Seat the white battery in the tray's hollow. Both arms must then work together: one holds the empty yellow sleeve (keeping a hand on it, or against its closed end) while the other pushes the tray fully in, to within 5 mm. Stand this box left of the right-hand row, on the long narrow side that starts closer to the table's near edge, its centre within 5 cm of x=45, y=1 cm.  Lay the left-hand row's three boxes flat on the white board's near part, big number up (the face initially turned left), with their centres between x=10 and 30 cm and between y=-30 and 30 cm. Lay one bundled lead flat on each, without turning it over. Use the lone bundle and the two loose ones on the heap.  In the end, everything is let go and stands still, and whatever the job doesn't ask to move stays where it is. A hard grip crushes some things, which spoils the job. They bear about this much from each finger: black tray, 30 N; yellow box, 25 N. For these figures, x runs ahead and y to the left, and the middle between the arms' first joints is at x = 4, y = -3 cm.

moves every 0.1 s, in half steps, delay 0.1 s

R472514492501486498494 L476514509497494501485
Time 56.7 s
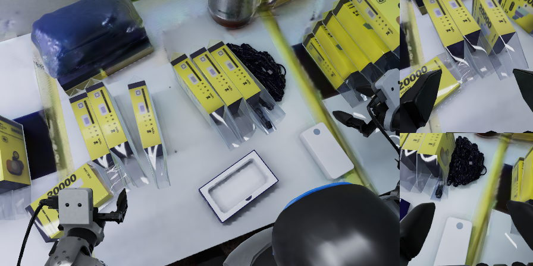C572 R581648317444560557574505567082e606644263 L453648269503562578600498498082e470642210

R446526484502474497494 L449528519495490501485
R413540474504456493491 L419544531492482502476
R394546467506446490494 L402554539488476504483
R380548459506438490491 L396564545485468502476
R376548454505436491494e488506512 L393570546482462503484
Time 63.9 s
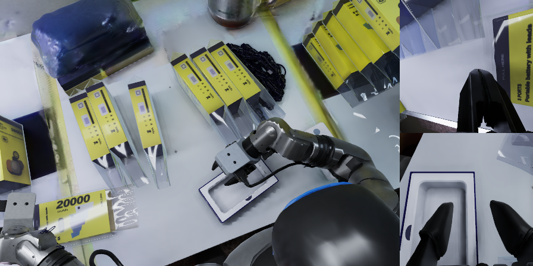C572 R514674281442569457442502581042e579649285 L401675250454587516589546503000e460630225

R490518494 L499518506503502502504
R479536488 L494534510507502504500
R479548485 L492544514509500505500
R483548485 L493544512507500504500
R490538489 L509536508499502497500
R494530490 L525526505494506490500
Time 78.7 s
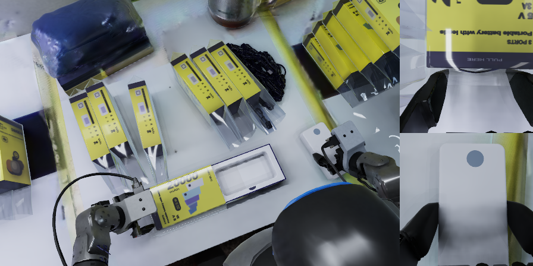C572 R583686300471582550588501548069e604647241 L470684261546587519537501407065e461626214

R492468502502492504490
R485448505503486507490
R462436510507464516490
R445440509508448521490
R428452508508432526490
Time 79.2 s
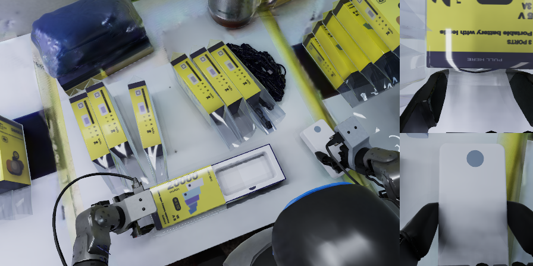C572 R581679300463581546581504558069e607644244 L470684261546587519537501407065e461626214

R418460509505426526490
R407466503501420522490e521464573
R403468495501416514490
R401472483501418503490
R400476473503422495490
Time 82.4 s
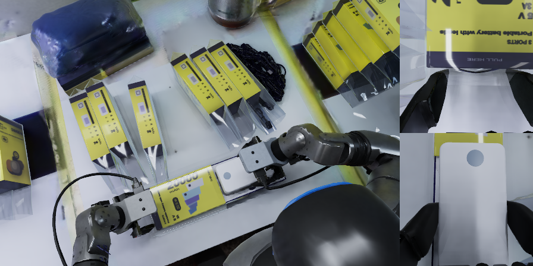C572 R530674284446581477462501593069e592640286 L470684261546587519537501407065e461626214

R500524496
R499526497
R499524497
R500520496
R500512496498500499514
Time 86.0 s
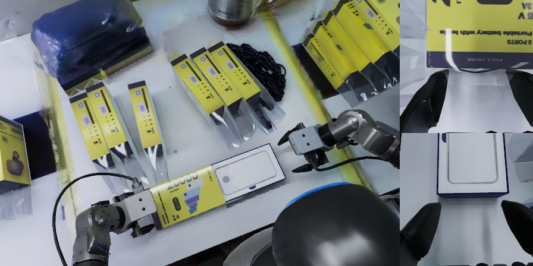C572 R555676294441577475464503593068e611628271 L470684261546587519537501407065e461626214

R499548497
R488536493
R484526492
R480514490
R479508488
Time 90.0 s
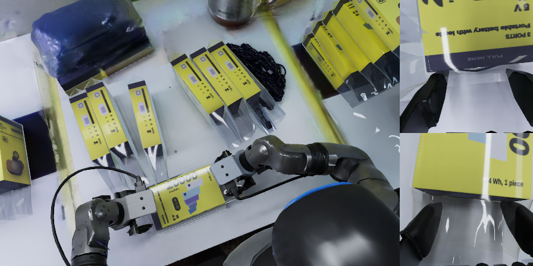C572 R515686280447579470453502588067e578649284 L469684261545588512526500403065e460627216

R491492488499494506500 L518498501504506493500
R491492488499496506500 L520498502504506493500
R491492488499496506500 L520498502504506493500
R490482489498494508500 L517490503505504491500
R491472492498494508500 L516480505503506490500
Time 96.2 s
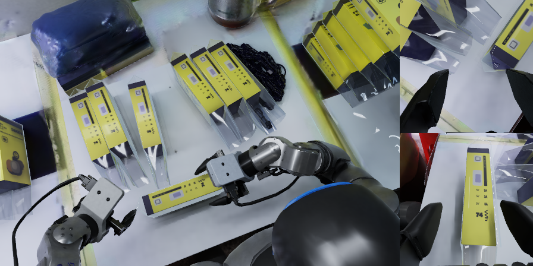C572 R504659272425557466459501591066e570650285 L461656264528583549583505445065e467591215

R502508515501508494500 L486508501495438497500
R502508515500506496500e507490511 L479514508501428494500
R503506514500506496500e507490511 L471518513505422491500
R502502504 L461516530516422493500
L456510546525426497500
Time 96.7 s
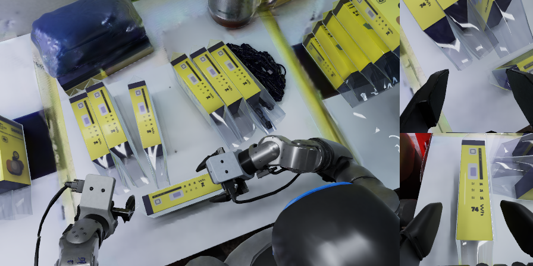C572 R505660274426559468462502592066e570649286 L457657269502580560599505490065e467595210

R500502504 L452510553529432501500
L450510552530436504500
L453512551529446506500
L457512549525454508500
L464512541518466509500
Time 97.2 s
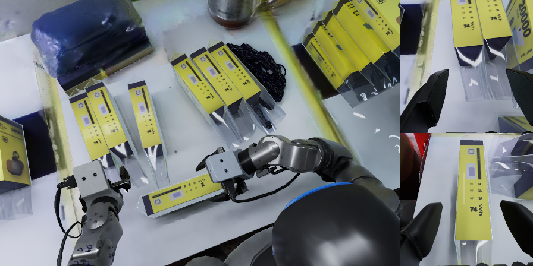C572 R504660274426559469463502593066e570649286 L450659282472566570594502535065e462601216

Re507490509 L469510533511476509500
Re507490509 L478506517506486506500
L487502506502494504500
L489498498
L494500499
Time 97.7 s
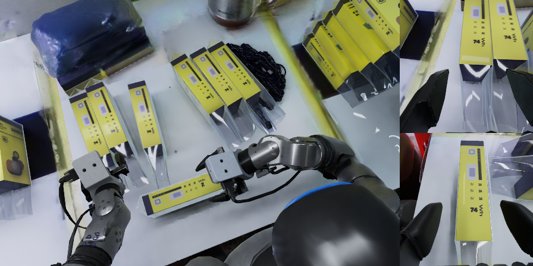C572 R504660274426559469463502593066e571648287 L447661287461560570588501547065e459606221

L494500499
L494500499
L496500500
hold
hold
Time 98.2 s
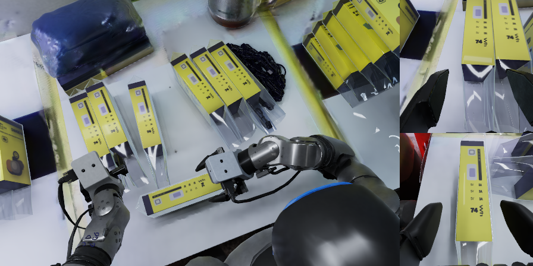C572 R504660274426559469463502593066e571647288 L446661287461560570588502548065e459606221

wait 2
Re515478518
Re524456533
R502500497e529440541
R498498492e524434538
Re522424537
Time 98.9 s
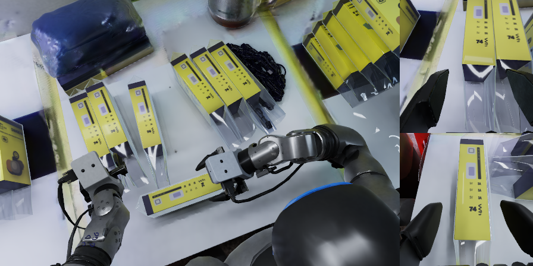C572 R504661274426560469461500592066e574641292 L446661287460560570588502548065e459606221

R498496503e517424534
R501500510497508501500
R500500516498510499500
R499498518500510500500
R500496516503506499500
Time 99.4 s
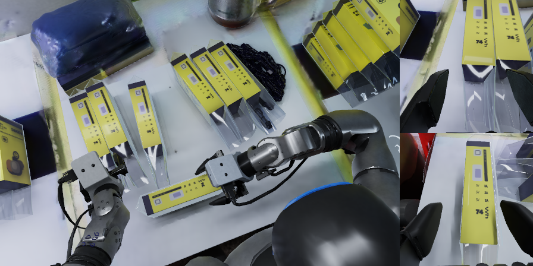C572 R504661273426559467460502592066e576632297 L446661287460559570588502548065e459606221

R499496509
R499498506
hold
hold
hold
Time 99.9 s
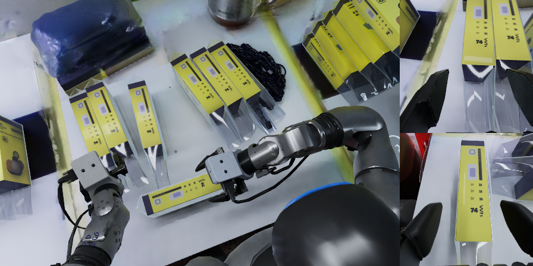C572 R504660274426559469462501592066e576630297 L446661287461559570588502548065e459606221

hold
hold
R478510494502502497500
R454520487504504493500
R444534485504506489500
R449540488504508489500
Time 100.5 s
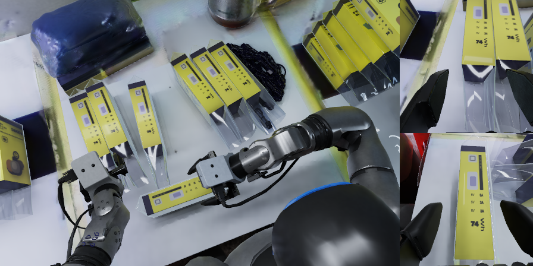C572 R499662272426560470462500593066e571632297 L446661287461559570588502548065e459606221

R458540491503506490500
R467538497504504493500
R479530499504502498492
R485520498503500499492
R492510498500500500484
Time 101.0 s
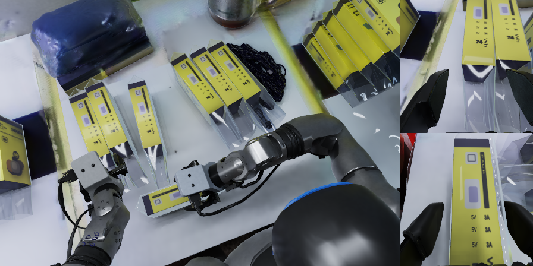C572 R491669270429565474466501594061e560635295 L446661287461559570588502548065e459606221

R496504495500500500484
R498498496499498502484
R498498496499498502484
R498496496501500503484
R498492496501500503492
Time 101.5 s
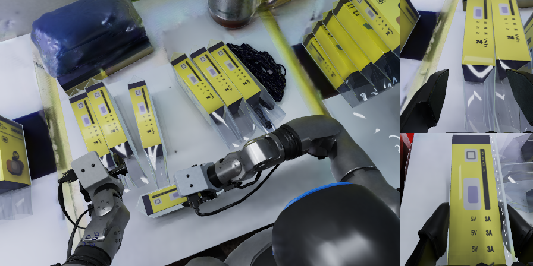C572 R491670270429566473466501594044e560635295 L446661287461559570588502548065e459607221

R507482504499504502492 L499514502497498498500
R514470508499508502492 L495526504493498496500
R533472522496526502490 L491538507491498495500
R546476532494540506490 L487542506490496497500
R551482547493554508490 L486538508492496498500
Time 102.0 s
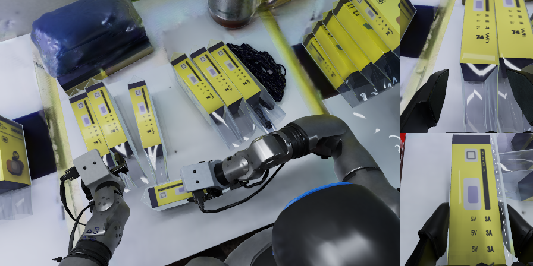C572 R496669273428567482477501597044e564636295 L445666288461562568588502548065e458609224

R544482559493562508490 L486534508495496497500
R528480566495568509490 L483522506
R519478570498572508490 L484516504
R511478567500574507490 L479506497497504501500
R506478564503574507490 L478504494498510499500
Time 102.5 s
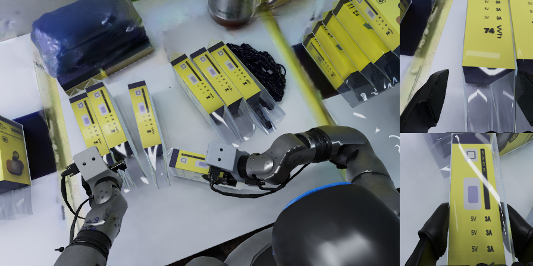C572 R506669287428567518527503596044e574642291 L443671291462565566588502548065e457613227

R496482565503574502490 L473500491497512501500
R490486571505578499490 L468500488498512503500
R471490576504574498490 L464500486498512503500
R457492579504568498490 L459500483498510503500
R446494587504554500490 L457500482497508505500
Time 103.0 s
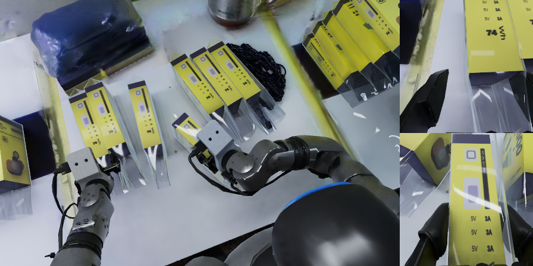C572 R502667299449566554573501568044e563646288 L440672291473565571593499536066e458612227

R446494591504544500490 L458500480497506505500
R450494596504530500490 L471498483497502505500
R449494593503518502490 L482494487495496504500
R457496584503510502490 L487496487495494504500
R460496574503506502490 L490496489495494504500e500502488
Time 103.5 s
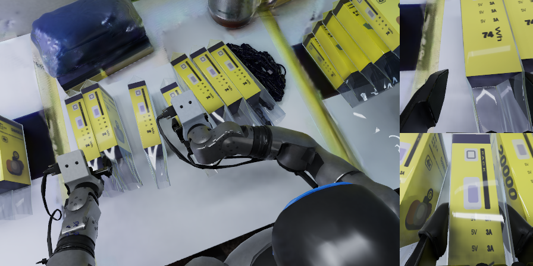C572 R491668317466567566588499547044e548639288 L437671290477564573595500531066e458612226

R469498556 L491498492e500504488
R475502546 L491494495
R483504529 L491492499
R487504522506500501490 L493494500
R493502512506498501514 L494496499
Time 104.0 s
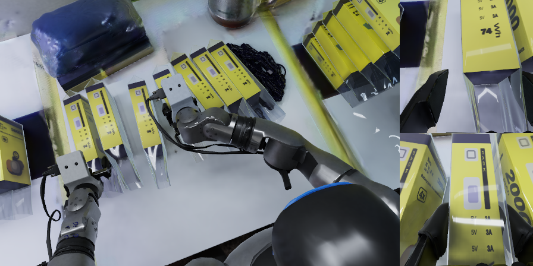C572 R485670327467567566590501545044e541632287 L436671289475565571595501532066e458613225

R498500508505498499512 L497496498
R498498503504496500508 L497498498
R495496501
R494496499
R496496500
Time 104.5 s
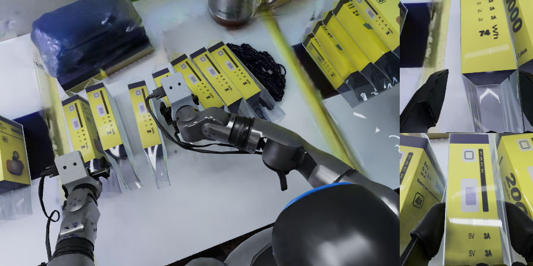C572 R485671328466566567590501544054e540631287 L435671288473565571594502533066e458612225

R496496500
R497496501
R498496499
hold
hold
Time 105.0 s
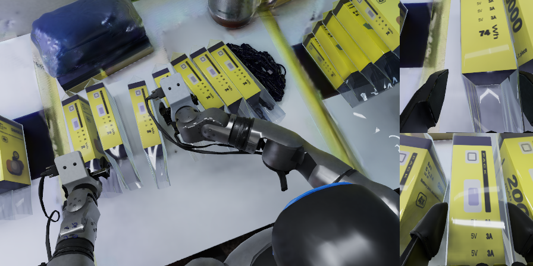C572 R484670328465565567589500546054e540631287 L435671288473565571594502533066e458613225

hold
hold
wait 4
R504478493 L496496511502498497500
R507454488 L491494523501498494500
R513438478 L482490538502496492495
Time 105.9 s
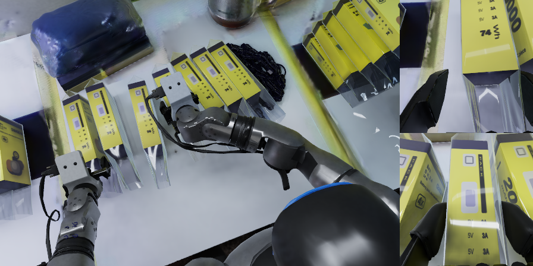C572 R485668328466565568589499545054e542632288 L436671289475566571595501533066e458613226

R525436473500496504500 L475484546505494491495
R549448480504494509500 L474486547505494491495
R562460481504490512500 L471486548505492491500
R581472485508488514500 L474488547505494491500
R590476486509486517500 L477488547505496491500e506530541
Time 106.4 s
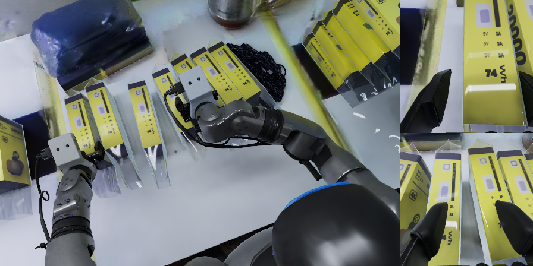C572 R497659326464562570589500547054e555635293 L433670299479566572594493535060e458617233

R602484482509488520494 L476488539506496494500e508528537
R604488471508488519494 L477486535505496496500
R610500463503490514493 L481488528
R611504459501492510500 L482486522504498498500
R609518458495496501495e612498437 L492490514503498499491
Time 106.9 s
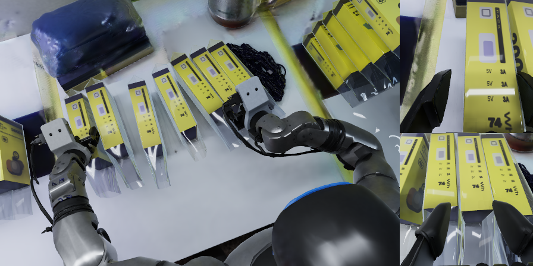C572 R524661322456557570586503551047e583641289 L430670307481565573592486536060e459622241

R603528457489500496500e596488434 L498492508502498501491
R587536471486504489495 L501494505501500503482
R580546483486506485500 L503494507501500503482
R545546494488504488500 L499494502501498503482
R530546504492504490500 L497494501501498503482
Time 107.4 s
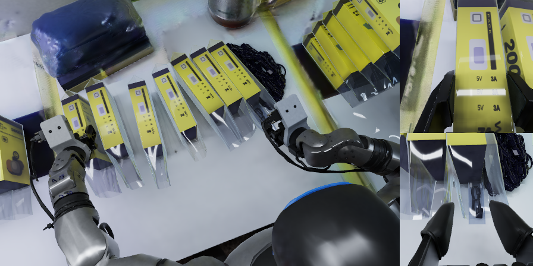C572 R545671314462567563586501551040e602639277 L430669309481565574592486536042e460622242

R513536513496504495500 L497480501499498506491
R508532510 L495466501496498511491
R506522506 L498440503495500516491
R507512504 L496416507498502520490e493470484
R506506501 L499396513503502518490e495466485
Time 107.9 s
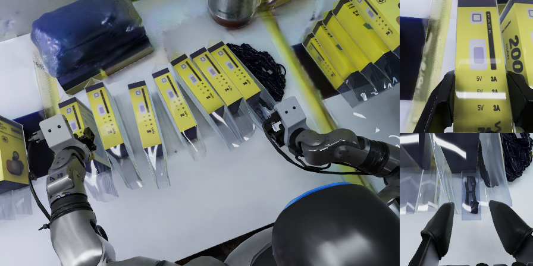C572 R547677315465570562587500550040e602640276 L429666306476569568592494539042e459620241

R504504500 L502394515505504515490
R504504500 L499400513507502511490
R504504500 L499412513508502510490
R503502502 L500440512508502507490
L499458513509502505490
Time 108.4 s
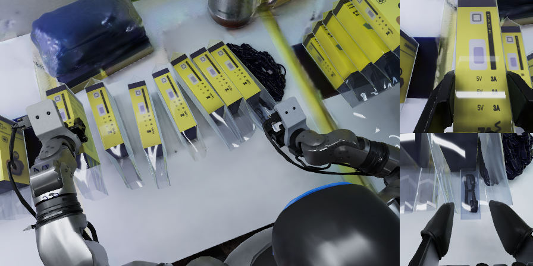C572 R548677315465571562587500549040e602640276 L429651306472569567593502538042e458614239

L499468513510502503490
L498468515510500503490
L500466516511502504490
L500468516511502504490
L499474513510502503490
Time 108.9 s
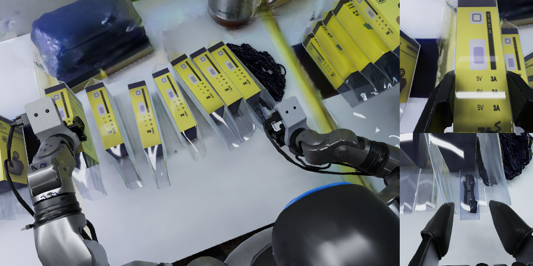C572 R548677315465571562587500549040e602640276 L429649306471568567593502537042e458613239

L499482509506500501490
L500490504
hold
hold
hold
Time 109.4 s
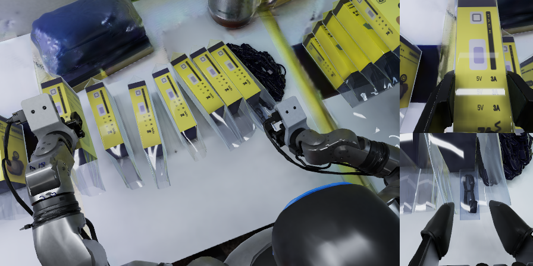C572 R548677315465571562587500549040e602640276 L429647308471566569593502537042e458612239

R497520510497500498500
R490540520491500495500
R490550524491500492500 L508474498501506505490
R494552522491498492500 L516448496501512510490
R497544517494498494500 L544428493504530521490
R496538514 L566428491503546530490
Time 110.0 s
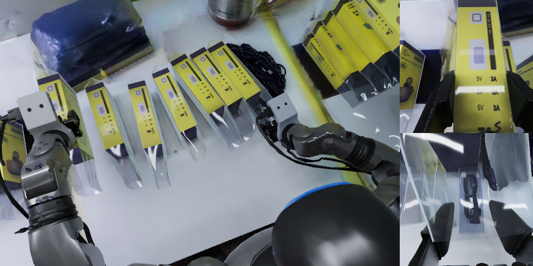C572 R546685319467574558587501549040e598643278 L430641307471563572594505533042e458610236

R496522507499500497491 L586438484506558536490
R497510505501500498491 L603444487508566537490
R498500503501500498482 L619456492512572535490
R498498503502498501482 L623468490512570535490
R497498501500498500483 L631484487512570531490
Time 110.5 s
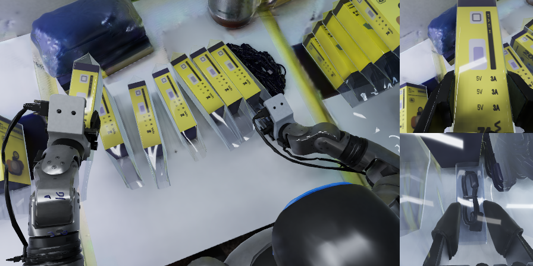C572 R546689321468575557587500548025e596644279 L449627303491553584595529491042e459603225

R497498501500498500485 L635492488512570526490
R504482498501500498491 L640502488510570522490
R507466492500498500491 L638510487508566521490
R521440489500494504491 L636524486507562520490
R532426486499490509490 L635530488508560519490
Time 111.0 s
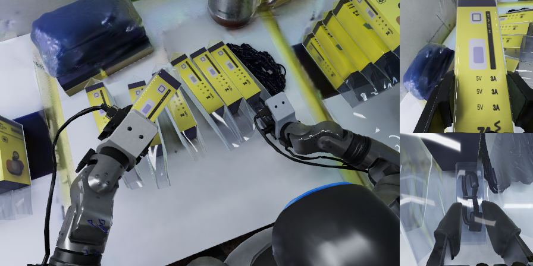C572 R547685320468575558587499550023e598642279 L478625300527547584572548450042e460601221

R549430492499482513490 L636536491509558517490
R552438499500476516490 L631538492510554515490
R565444513501476514490 L627544494511550516490
R565444520504476512490 L620550497511548516490e497574591
R570442535510478506490 L617560500512546514490e509584598
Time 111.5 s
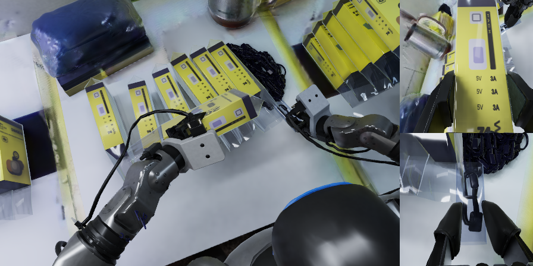C572 R561674318456575549579506561023e610625273 L509632298558546567537559428042e458609232

R570444539512476503490 L608560506513542513490
R562444544517476503490 L607558513521540512490
R558450544518478501490 L609574509518540513490
R545456538518484501490 L602588509522538511490
R535468530513488501490 L603590508524540507490
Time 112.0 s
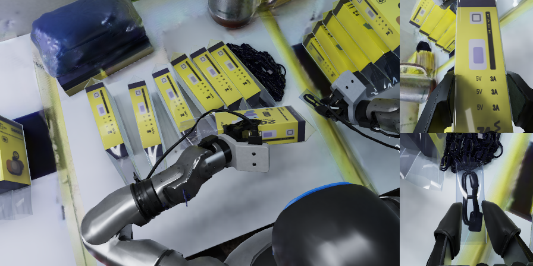C572 R576667324447572545568504573023e614613268 L534645299575545548506568427042e465625252

R522480518507494500490 L590596502527534505490
R512490512 L579600496531530502490
R506494506 L557594487533522499490e547566500
R506496506 L543584483534516494490e539562489
R506496506 L525568482529510494490
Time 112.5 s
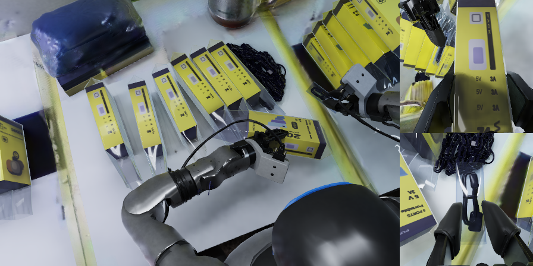C572 R579664326445571545564501576023e614613267 L550665300583539539489582443042e476637260

R506496506 L520554482527508493490
R504496505 L518536481519506492490
R502498504 L517524482512504491490
R501498503 L518506485505504491540
L518502485502502492540
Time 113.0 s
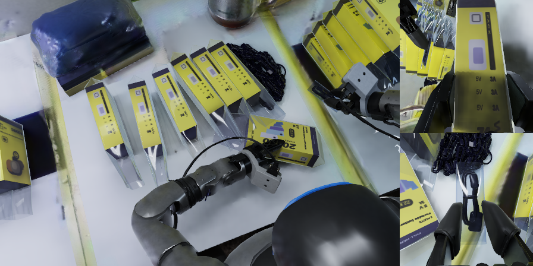C572 R580664327446570546565501576023e614613267 L551675299585531542489590458048e479643257

L516504484498502496529
L515506486497502498509
L515506486
L515508486
L513504487
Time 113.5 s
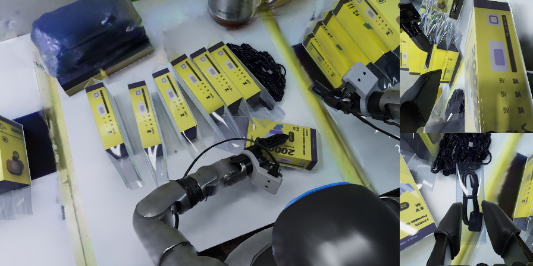C572 R580663327446571546565500576023e614613267 L552675299586529542489591459082e480643257

L508504491
L506500494
L502500492
L500498488
L496498472
